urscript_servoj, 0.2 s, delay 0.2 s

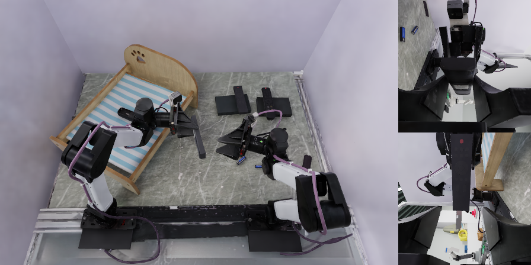R joints 9 74 18 56 -65 89, 219 -100 212, 29 96 0, 1 0 -100, 75. L joints -24 105 48 55 66 -88, 278 -8 215, -1 -100 1, -1 1 100, 41. Camera -168 -15 958, 50 -1 -86, 1 -100 2
servoj([0.1519, 1.2930, 0.3099, 0.9703, -1.1364, 1.5602]) # right
rq_move(33) # right
servoj([-0.4226, 1.8255, 0.8463, 0.9583, 1.1497, -1.5431]) # left
rq_move(134) # left

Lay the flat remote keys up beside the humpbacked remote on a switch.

servoj([0.3773, 1.4112, 0.4108, 0.9917, -0.9106, 1.5733]) # right
rq_move(32) # right
servoj([-0.4226, 1.8255, 0.8464, 0.9557, 1.1497, -1.5431]) # left
rq_move(255) # left
